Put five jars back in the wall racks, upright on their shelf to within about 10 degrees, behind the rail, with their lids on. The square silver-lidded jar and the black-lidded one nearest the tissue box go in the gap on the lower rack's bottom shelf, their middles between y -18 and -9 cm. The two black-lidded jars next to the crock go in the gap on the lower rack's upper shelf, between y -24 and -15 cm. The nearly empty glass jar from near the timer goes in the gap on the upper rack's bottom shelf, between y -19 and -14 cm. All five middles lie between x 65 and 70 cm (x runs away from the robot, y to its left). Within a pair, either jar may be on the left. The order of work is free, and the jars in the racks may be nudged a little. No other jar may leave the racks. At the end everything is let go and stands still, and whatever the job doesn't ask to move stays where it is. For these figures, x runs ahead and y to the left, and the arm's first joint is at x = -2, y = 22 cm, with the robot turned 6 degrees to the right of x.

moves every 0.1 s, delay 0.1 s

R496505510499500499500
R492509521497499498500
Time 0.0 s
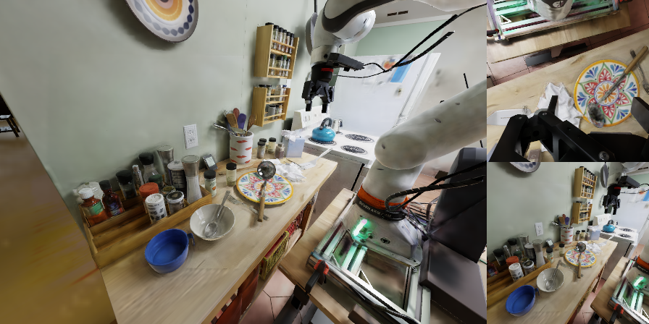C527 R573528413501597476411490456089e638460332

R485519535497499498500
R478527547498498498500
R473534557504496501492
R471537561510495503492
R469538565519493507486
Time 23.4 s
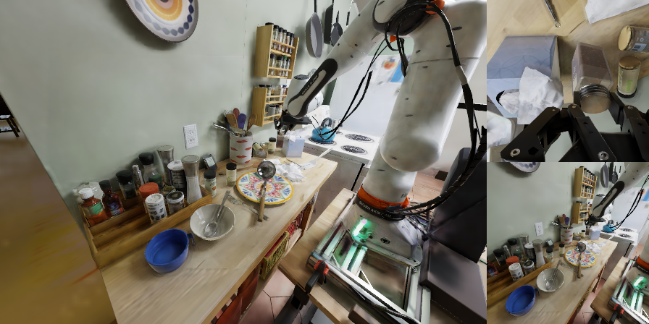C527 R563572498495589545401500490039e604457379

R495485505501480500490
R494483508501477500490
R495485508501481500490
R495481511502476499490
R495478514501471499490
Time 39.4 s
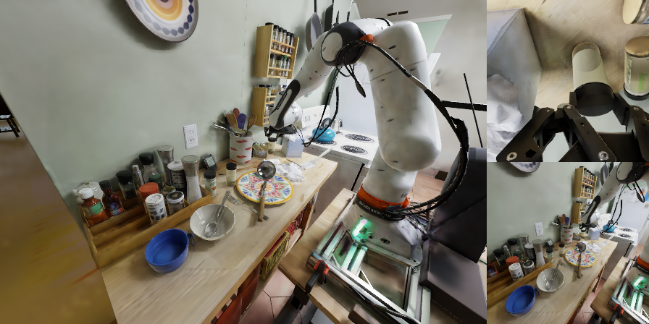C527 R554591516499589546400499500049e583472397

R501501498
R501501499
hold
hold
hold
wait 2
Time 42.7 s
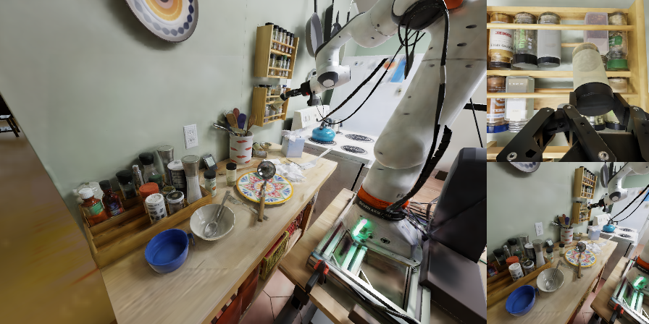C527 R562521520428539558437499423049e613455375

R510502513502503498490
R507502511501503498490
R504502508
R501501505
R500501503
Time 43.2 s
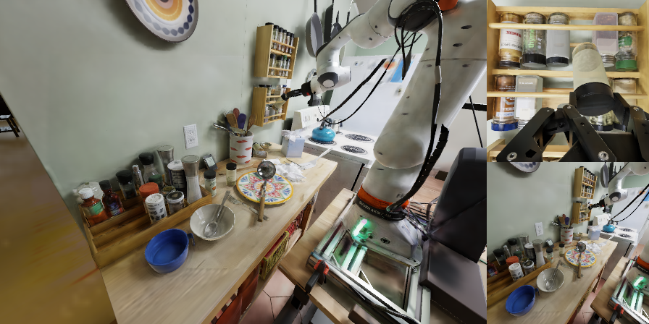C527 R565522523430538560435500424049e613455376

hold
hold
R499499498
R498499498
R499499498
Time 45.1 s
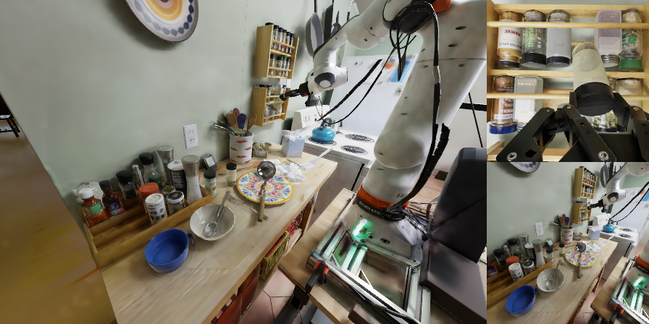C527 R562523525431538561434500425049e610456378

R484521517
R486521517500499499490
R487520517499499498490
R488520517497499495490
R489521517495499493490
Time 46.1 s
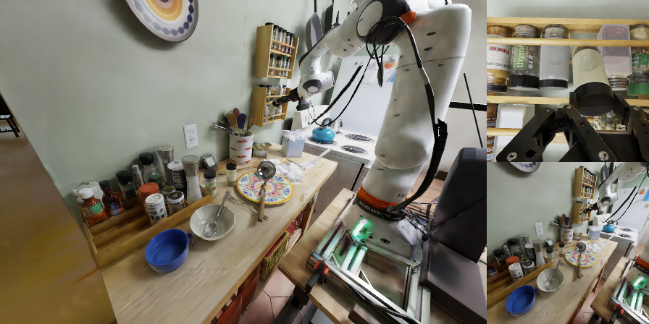C527 R554534532433546559434501425049e602460388

R491524514497500497490
R492521514496501496490
R492518515494501495490
R493512514491501491490
R494508514489500488490
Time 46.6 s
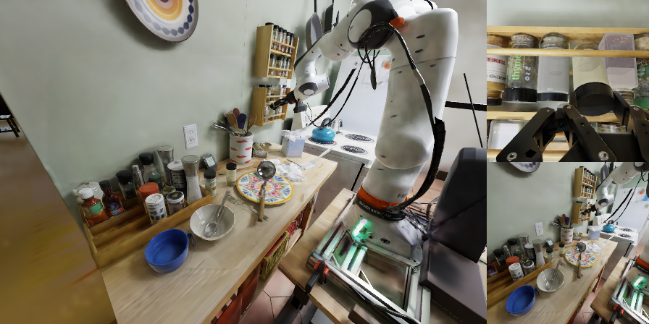C527 R551539534435550557434501425049e598462391

R494506514488500486490
R494505515488500485490
R494505515491501489490
R495502510490500490490
R497501504489500490490
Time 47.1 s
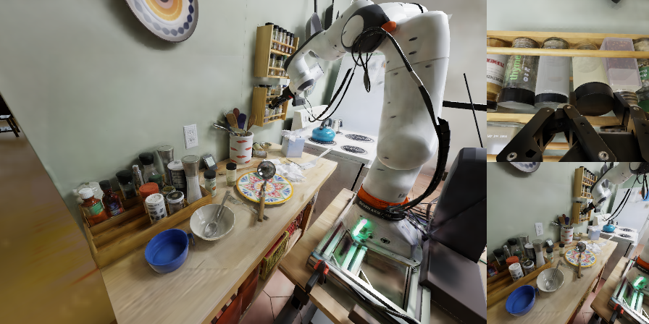C527 R549539536444566550434501424049e595464393

R499501503490499492490
R499502503493499495490
R499502503495499497490
R499503503496499498490
R499503503496500498490
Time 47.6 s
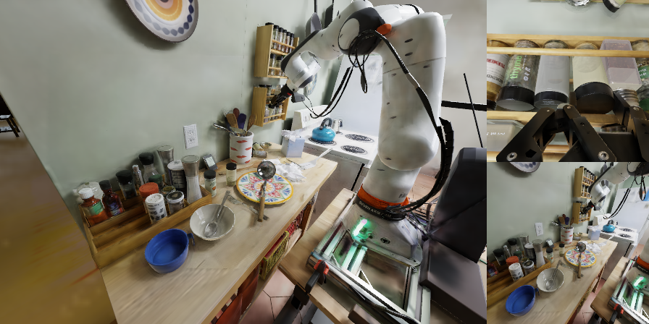C527 R548538537448572546434501424049e594465394

R499503503496500498490
R499503503497500499490
R500503502
R500503501
R501503500
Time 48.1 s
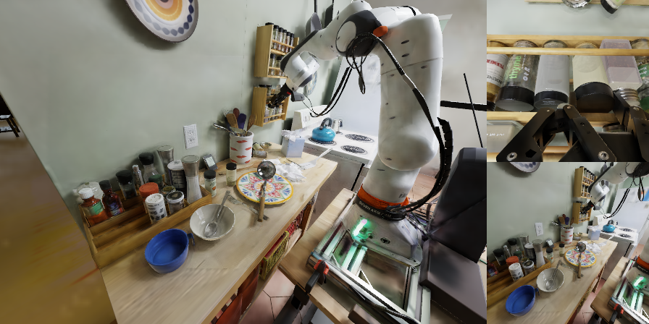C527 R548538537449574544435500424049e593466395

R501503500
R501503500
R501503500
R501502500
R501502499
R501502499
R501502499
R501502499
R501502499
R501502499
R501502499
R501502499
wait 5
R500500499500499500514
R500500499500499500508
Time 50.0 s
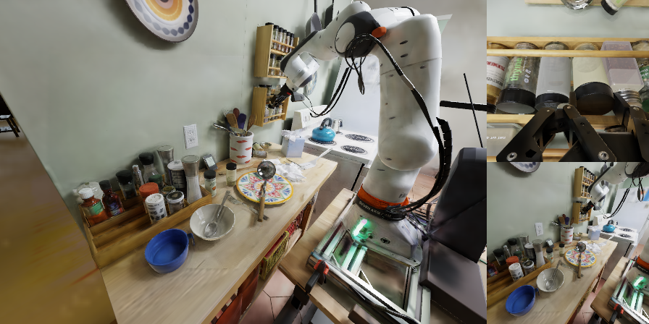C527 R548539538449574544434499425049e593466395

R499500499500499500508
R498500499
R498500499
R498500499
R498500499
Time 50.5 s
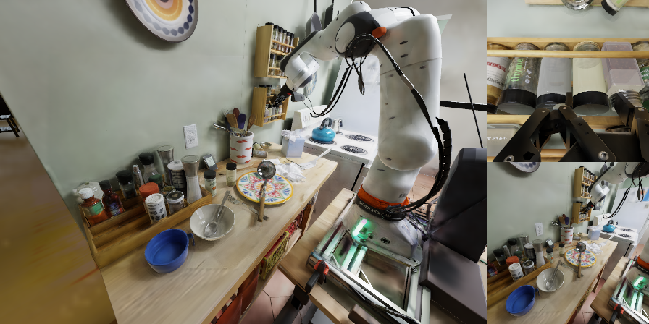C527 R549539538449574544434499425056e593466395

R498500499
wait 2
R504494483
R510489468
R514493450500498501500
R517496438500497502500
R515508431502492503500
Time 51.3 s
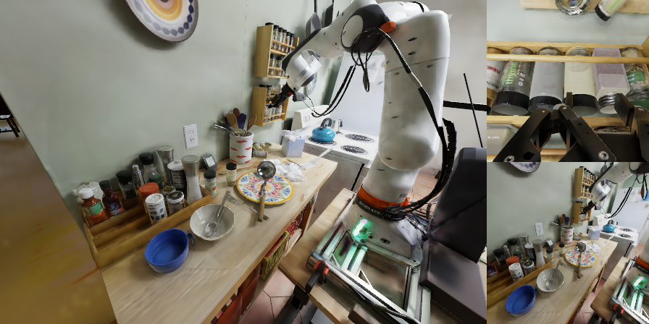C527 R549539531448575542436499423056e596463391

R513520428502487503500
R509534429501484500505
R505543432500483497505
R501548437498484487505
R498550442496485479500
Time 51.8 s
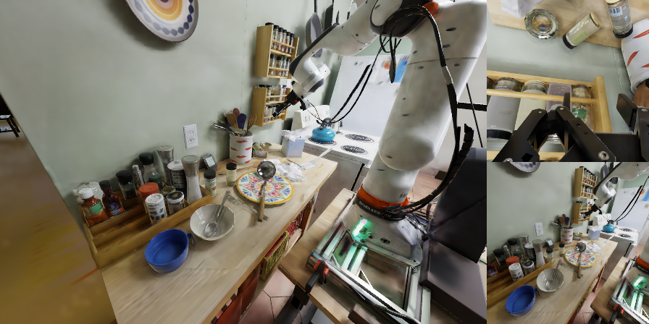C527 R551550507443577530453500412061e605457381

R496552450496486471500
R494553458498488468500
R489556471500488466500
R485561482502488465500
R480563500504489465500
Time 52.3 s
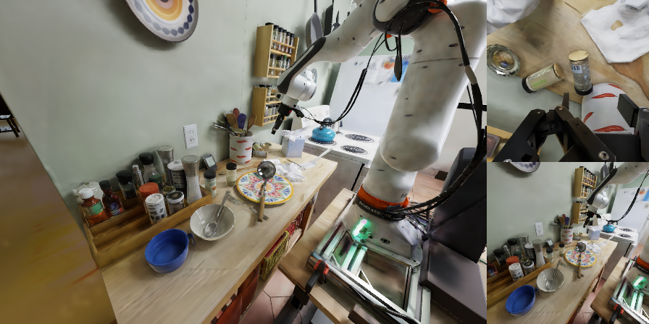C527 R547572487473595513480507402063e601458380

R476564514506491465500
R475552526506495473500
R476541531505498481500
R482527530504501490500
R488515528503503496500
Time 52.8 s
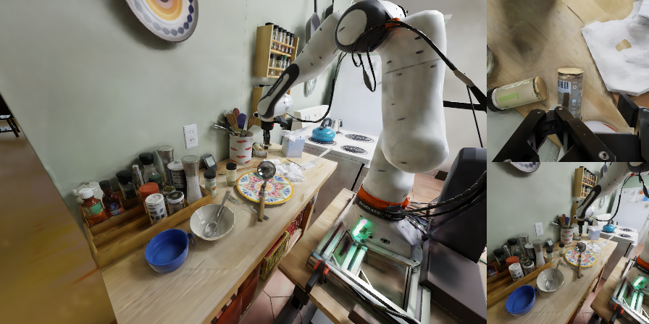C527 R538593485506599514499514401063e583466388

R494504522503504499500
R497498516502505500500
R499495512502505501500
R500495510502505501500
R501496509502505501500
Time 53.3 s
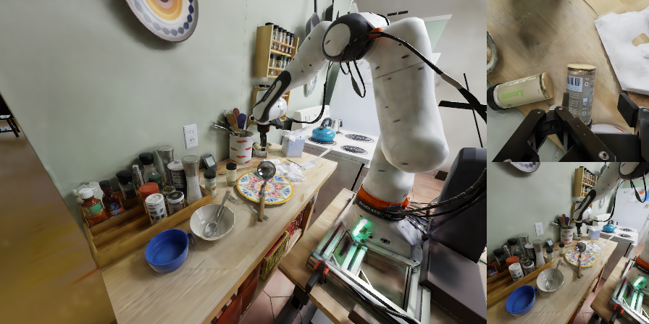C527 R536597489508598516501516401063e578471391

R501496509501505501500
R501497508501504501500
R501498506
R500500503
hold
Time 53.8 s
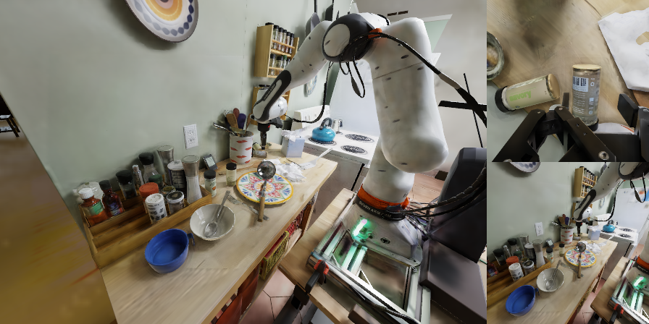C527 R536595491508598517497517402063e578471391

hold
hold
hold
hold
hold
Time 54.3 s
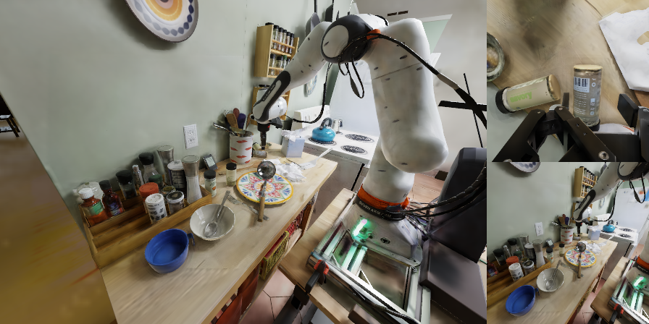C527 R536596492508598517496517402063e578471391

R503499494501498503500
R507499490503496505500
R510502494506493508500
R511503497509490510500
R511508500507491512500
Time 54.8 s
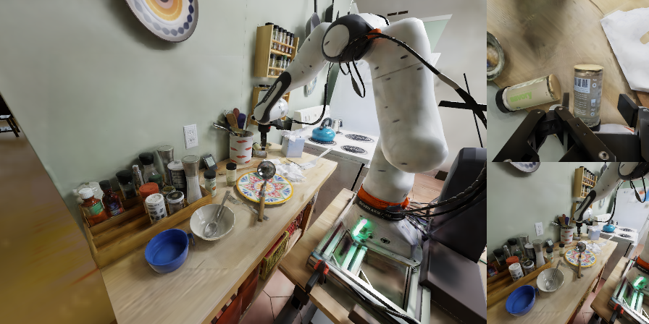C527 R536597492505598520497520402063e578471392

R509511502504493513500
R504515503501495513500
R500517505499497511500
R498516506500497508500
R496516507501497507500
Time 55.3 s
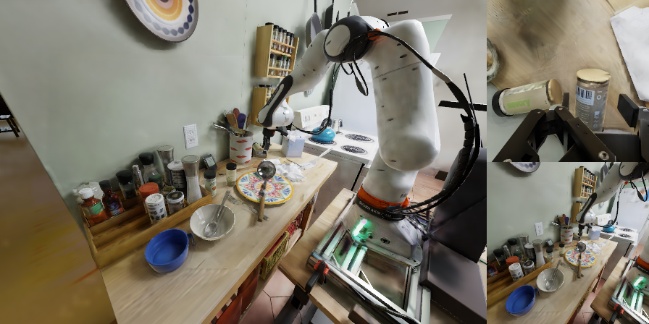C527 R539603493491597520497520402063e582471396

R494515507502497506500
R494513508503497505500
R495511508503497504500
R496507507503497503500
R498506505503497504500
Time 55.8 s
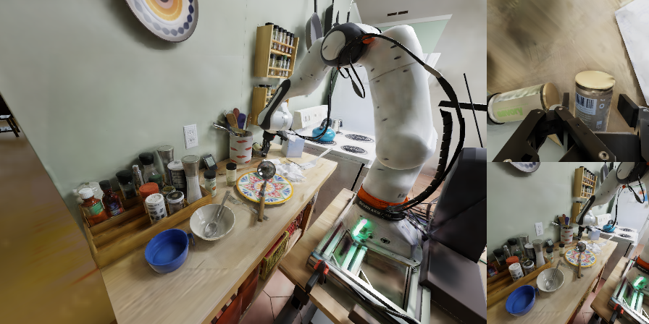C527 R537609494485597519496518402063e582474400

R500505503503497504500
R502505501503497505500
R503503501503497504500
R504501500503497502500
R504499500503497501500
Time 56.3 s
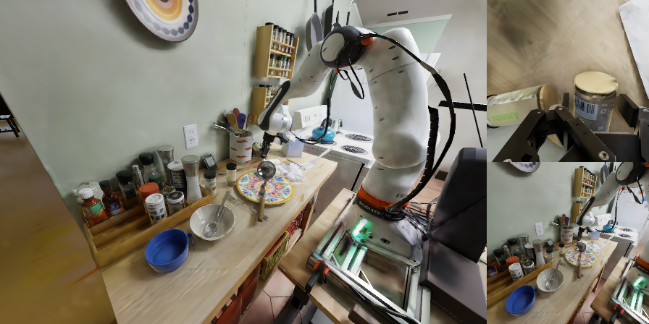C527 R537612494481596518496517402063e584475403

R502498500504497501500
R502498500504497501500
R502498500504497501500
R504499499503498500500
R504499498
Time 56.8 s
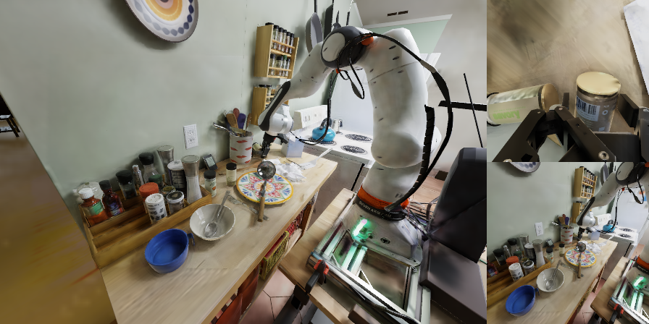C527 R537612495479596520497519402063e584475404

R502498498
R500497498
R500496498
R500496499
R501497499
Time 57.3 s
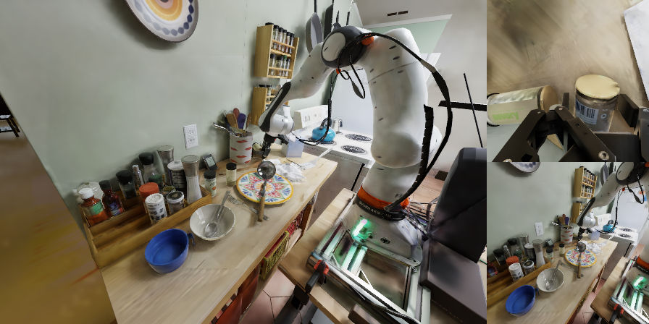C527 R537612494479596521498521402063e585475404

R501498499
hold
hold
hold
hold
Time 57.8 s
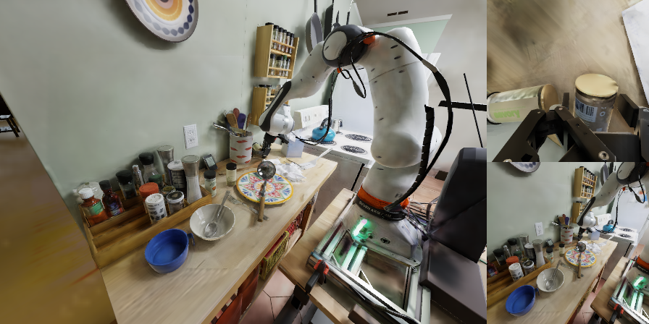C527 R537611494479596521498521402063e585475403

hold
R500500500499500500460
R500500500499500500460
R500500500499500500460
R499500500499500500460
R499500500499500500460
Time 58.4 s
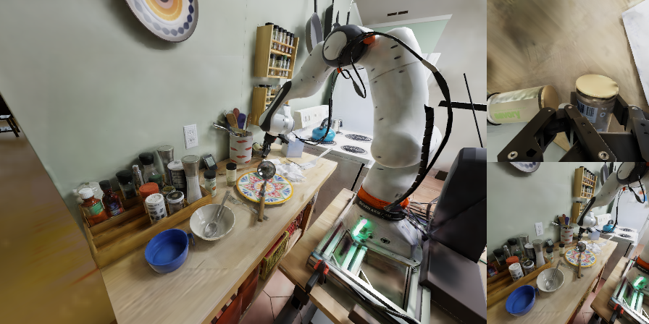C527 R538611494479596521498521402046e585475403

R499500499499500500460
R499500500499500500460
hold
hold
hold
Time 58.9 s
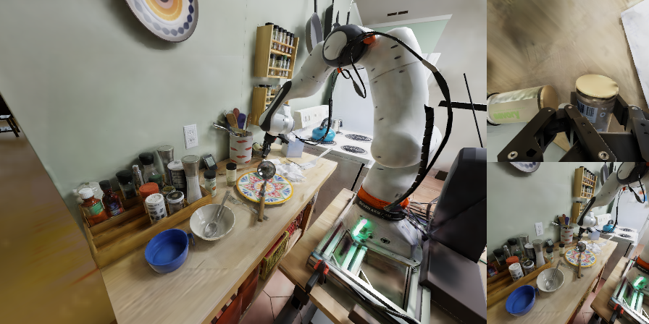C527 R538611494479596520498520402046e585475403

hold
R502496496500503499490
R505491492501505498490
R506484492500514498490
R506479492500522499490
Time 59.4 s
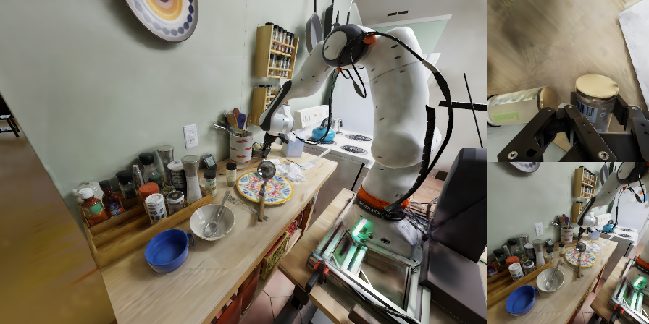C527 R538611494480596520495520402046e585474402

R505475494499529500490
R506475495498532501490
R507475497496534502490
R508476498495535502490
R508477499495535502490
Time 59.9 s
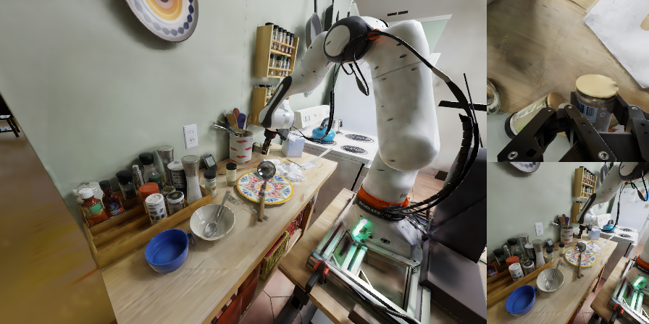C527 R540604492487597521461515409046e582471395

R507478500495534503490
R505480500495534503490
R505482500496534503490
R504486501496535504490
R503490501497535504490
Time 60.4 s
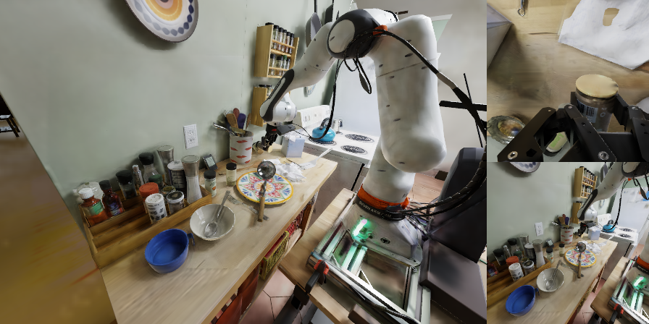C527 R543598491491598517425505434046e582468391

R503495502498535505490
R503499504499535505490
R502502505500535506490
R501506505501535506490
R501510505502535506490
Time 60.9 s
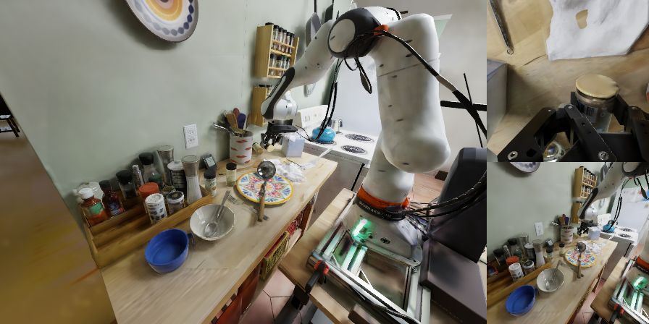C527 R545596491492598516404497472046e581468390

R501512506503536506490
R500516508504536506490
R499518510506536505490
R497523511507535506490
R494526511508535506490
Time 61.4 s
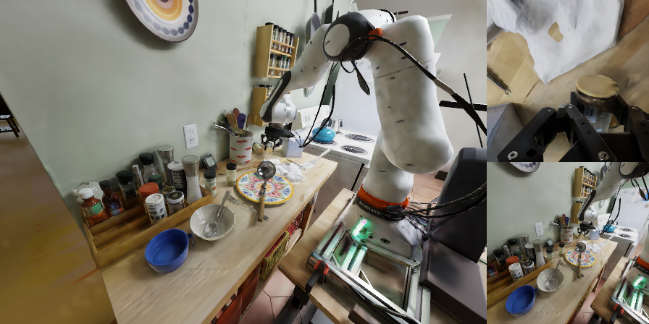C527 R545601491492598517402489515046e578470389

R492526510508532506490
R491525510508528505490
R493520509508521504490
R496515508507515502490
R498508509506509501490
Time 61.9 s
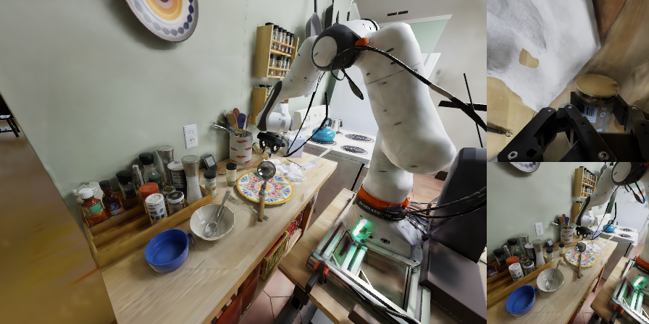C527 R543610491493597523413482547046e571475390

R499503508505506501490
R500503508505504500518
R500503507504504500518
R500503507504503500518
R500503507504503499510
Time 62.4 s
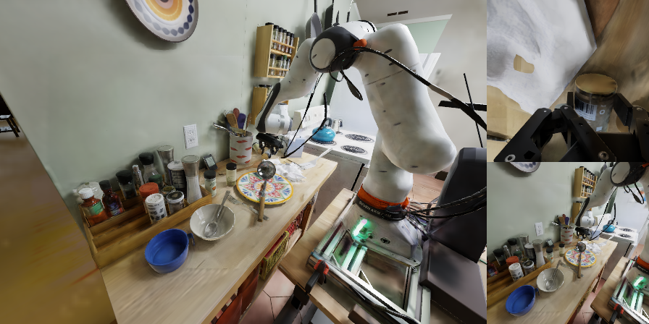C527 R543610491493597525416481550058e570476390

R500503506504502499500
R499503504503501499500
R499502502
hold
R500498501
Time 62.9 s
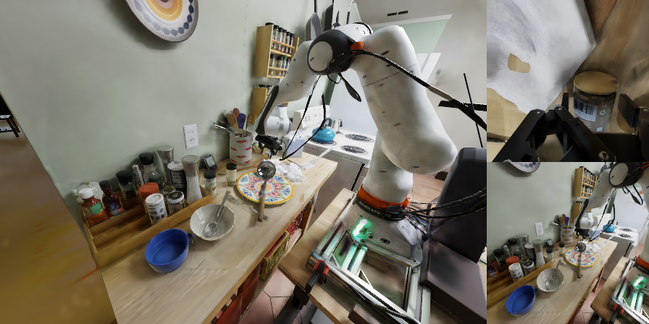C527 R543612492494596529417480551064e568477390

R500498501
R500498501
R501490499498500500500
R502482497497500500500
R504475501493499499500
R506470503490498499500
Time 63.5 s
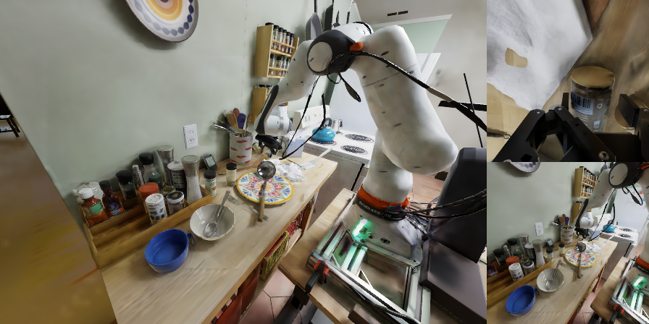C527 R543610494495595529417479552064e568477390

R508476514487499498500
R509484522485500498500
R511494528482500498500
R514502533480499497500
R519505531481496496500
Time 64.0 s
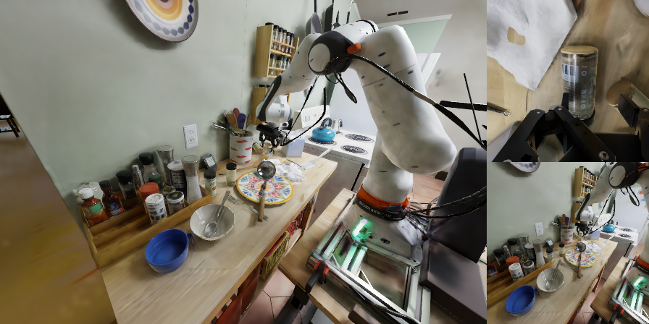C527 R545602500494599514418487555064e571477393

R522505527481493496500
R521502518484493498500
R520499512487495500500
R514498506491496500500
R508499501494496499500
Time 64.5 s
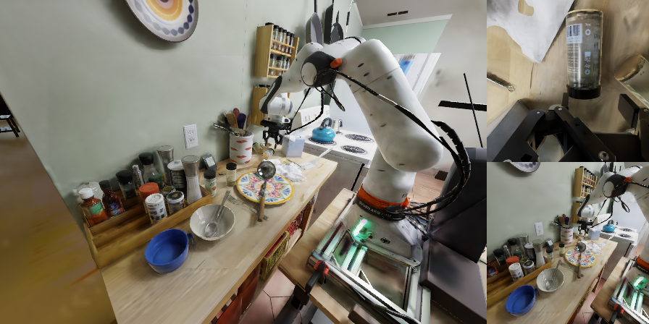C527 R552602509494600496417497556064e573484405

R503500498495496499500
R501501496496496499500
R503502496496496499500
R505502497497497499500
R506501498498497499500
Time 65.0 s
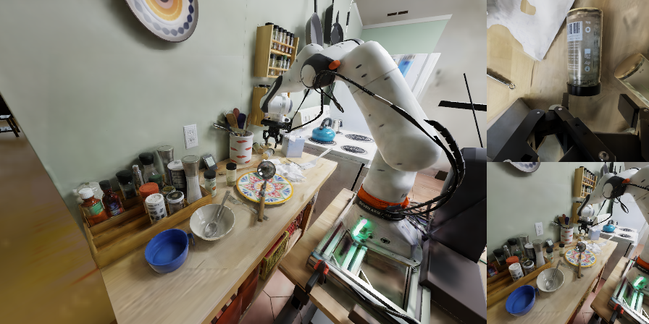C527 R552602509493600493416498555064e573485407

R505500499
R503499499
hold
hold
hold
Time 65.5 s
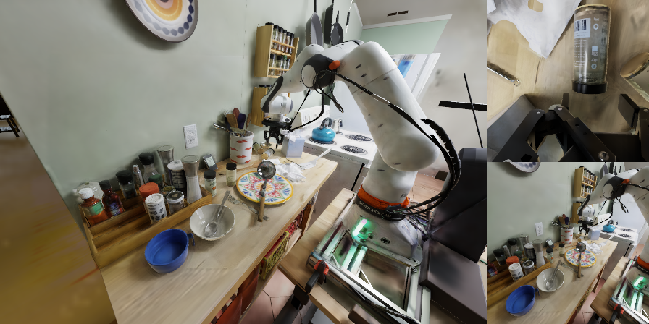C527 R553602509494599492415500553064e574486408

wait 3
R497502500498499501500
R495504501497498502500
R494511501497498503500
R495518501498498503500
R496524500
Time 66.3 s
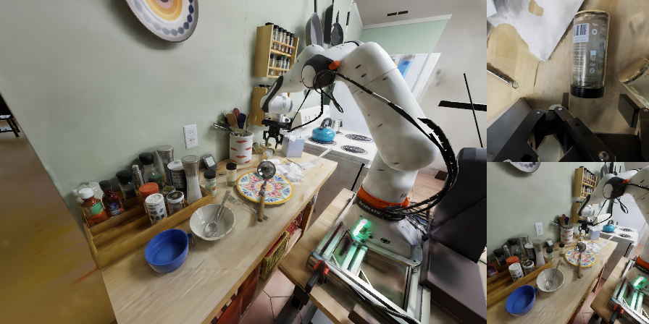C527 R552603508493599489414500551064e575486408

R495527500
R496523499501501501500
R497517498501501501500
R498511501
R498507502503502501500
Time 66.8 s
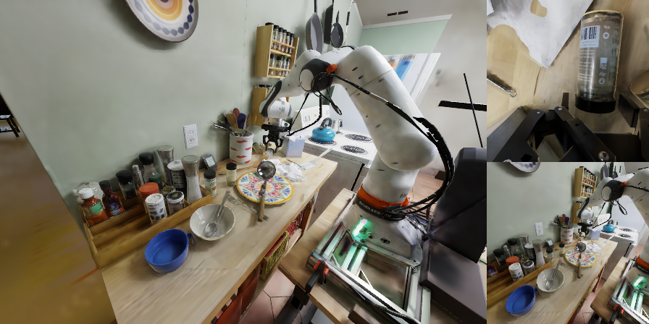C527 R553609505495599486413502549064e574489410

R498505503503502502500
R497505503503502502500
R497505503503502502500
R497505503503502502500
R498505501
R499504500
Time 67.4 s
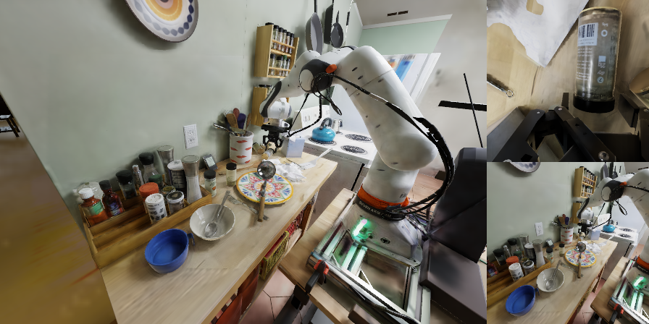C527 R552610506493599487413501550064e574489410

R499502499
hold
hold
hold
R502499501
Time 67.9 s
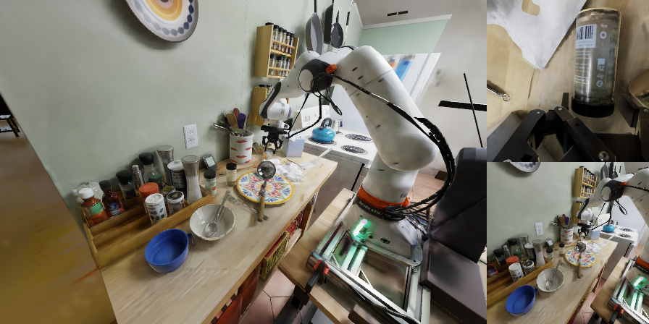C527 R551611506493599488414499551064e573489410

hold
hold
hold
hold
hold
R500501499
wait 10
R499500500500500500460
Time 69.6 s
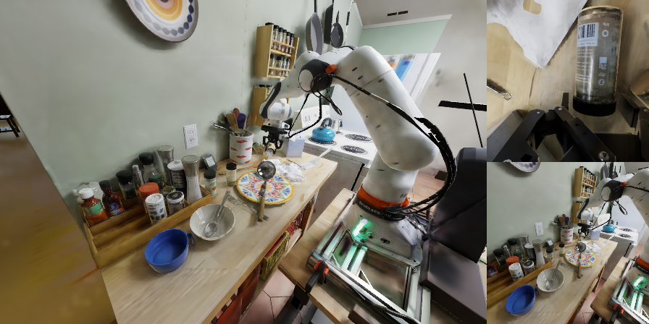C527 R552611506493599489414500551064e573489410

R499500500500500500460
R500500500500500500460
R500500500500500500460
R500500500500500500460
R500500500500500500460
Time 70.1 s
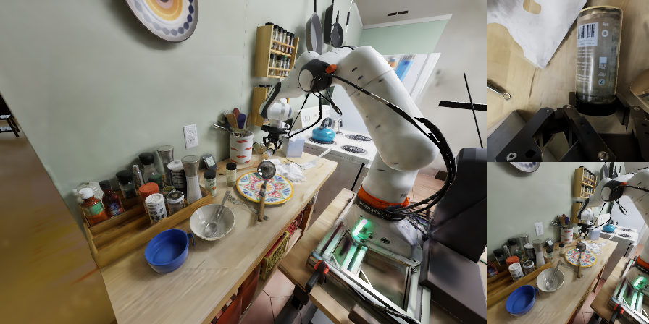C527 R552611506493599489414500551049e573489410

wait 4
R502493495499500499490
R504486490
R504476484
R504467479
R505457476
R508451473498501500490
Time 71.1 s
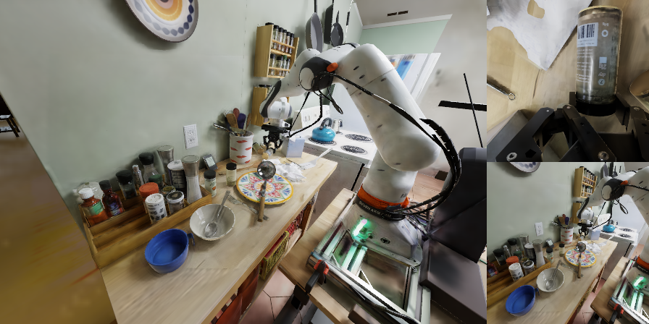C527 R552608504493599489414500550049e573487407

R509452475
R509455478497502500490
R511448477498496499490
R513439475498490499490
R516431477499480499490
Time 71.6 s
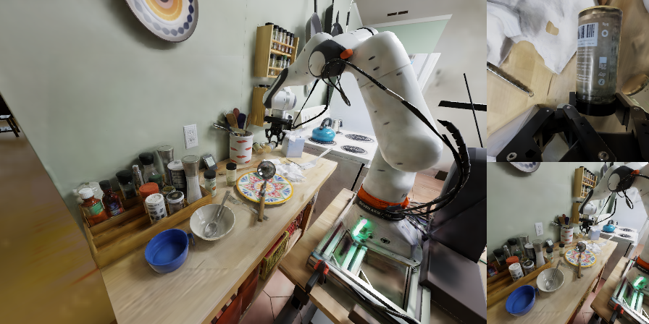C527 R554594500493599489412499548049e578477401

R518426479499471499490
R522428487499466499490
R526432495499464498490
R528438507499463497490
R529442517499462496490
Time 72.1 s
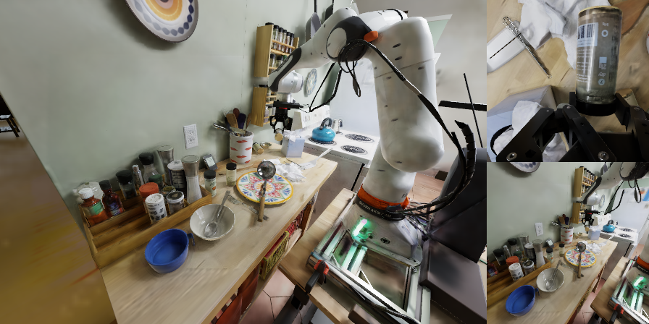C527 R559571496498599486401499512049e586468395

R529445524498462496490
R528446528498462496490
R524446527501463499490
R520447526505463501490
R516453523512468506490
